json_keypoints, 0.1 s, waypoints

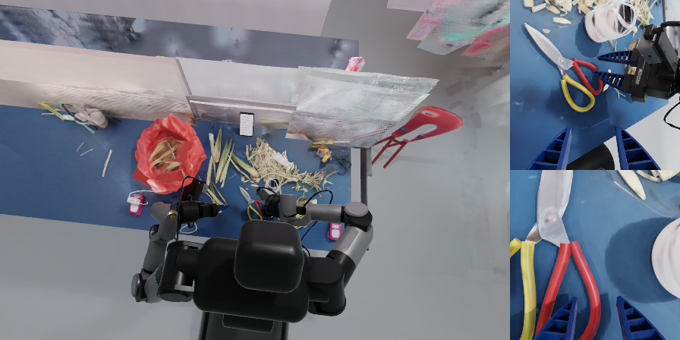R 299 -40 28, 23 30 -93, 79 -62 0, 33. L 239 152 189, 30 -71 -64, -8 -69 72, 36. Camera 62 13 1364, 30 2 -96, 11 -99 2
{"right": {"points": [271.8, -75.2, 139.1, 278.5, -23.5, 27.9, 319.9, -56.0, 27.7]}, "left": {"points": [202.9, 237.0, 265.3, 236.9, 132.9, 208.8, 241.6, 171.6, 168.4]}}

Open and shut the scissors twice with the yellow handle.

{"right": {"points": [272.8, -74.3, 130.7, 279.0, -22.3, 19.4, 321.5, -55.6, 19.3]}, "left": {"points": [204.0, 237.6, 265.3, 237.2, 133.1, 209.1, 241.7, 171.3, 168.5]}}
